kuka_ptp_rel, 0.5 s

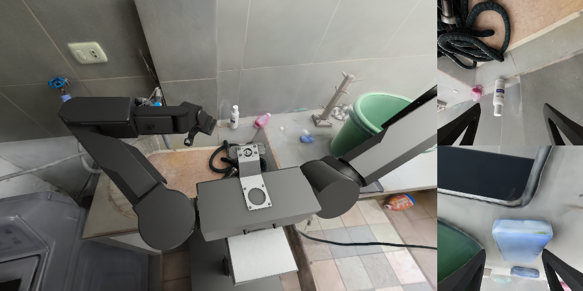R joints 30 120 50 -114 75 6 20, 309 -532 27, 44 -7 -89, -6 99 -11, 67. L joints 105 -36 -98 129 -69 -56 52, 491 79 218, 34 -25 -91, 57 82 0, 75. Torso joints 12. Base. Camera -13 107 781, 58 -10 -81, -18 -98 0

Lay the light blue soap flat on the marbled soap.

R: PTP_REL {A1 0.00, A2 -0.64, A3 0.00, A4 0.98, A5 0.59, A6 -1.28, A7 0.01}
R: GRIP(25.8)
L: GRIP(74.2)
